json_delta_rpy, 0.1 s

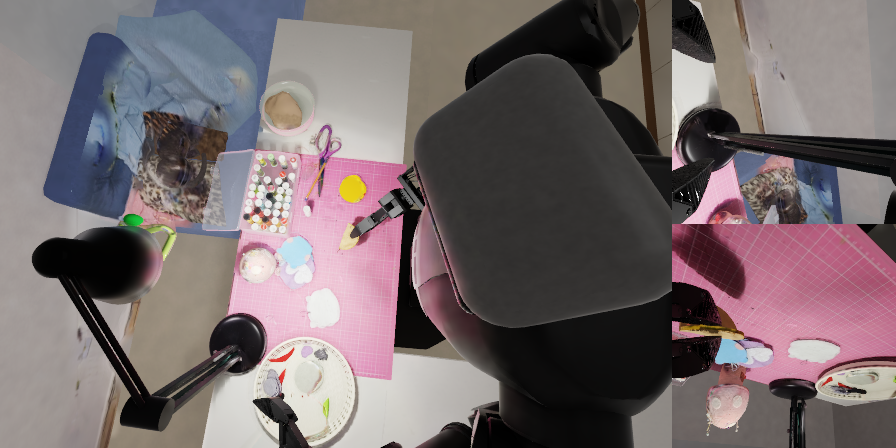R 186 -72 76, 65 51 -57, 44 36 82, 9. L 380 331 238, 78 -23 -58, -28 -96 0, 92. Camera 225 61 882, 2 -19 -98, -100 -8 0

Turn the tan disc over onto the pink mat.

{"right": {"position": {"x": -0.5, "y": 0.8, "z": 0.2}, "rotation": {"roll": 6.1, "pitch": 5.6, "yaw": -5.6}, "grip": 0.00}}
